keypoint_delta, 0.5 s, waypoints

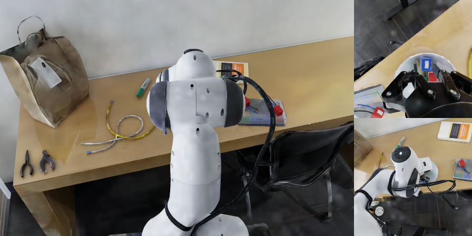R 57 1032 949, 3 100 -1, -92 3 39, 48. Camera 1101, -1 73 68, 100 1 0

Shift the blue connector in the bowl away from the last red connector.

R497529505489502502497499499
